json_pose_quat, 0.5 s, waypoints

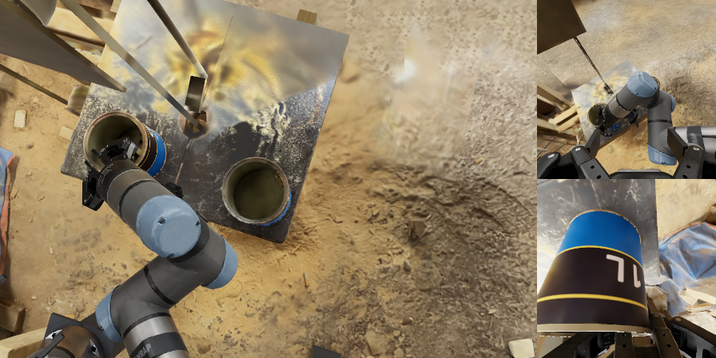R 470 276 752, 12 71 -69, -96 26 11, 20. L 324 154 1081, 54 -21 -82, -51 -85 -12, 87. Camera 554 -102 1620, -3 8 -100, 29 -95 -9
{"right": {"position": [0.470, 0.276, 0.752], "rotation": [0.281, -0.540, 0.744, 0.277], "gripper": 0.020}, "left": {"position": [0.324, 0.154, 1.081], "rotation": [0.023, 0.913, -0.272, 0.302], "gripper": 0.087}}

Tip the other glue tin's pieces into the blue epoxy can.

{"right": {"position": [0.468, 0.265, 0.781], "rotation": [0.281, -0.539, 0.744, 0.276], "gripper": 0.000}, "left": {"gripper": 0.088}}
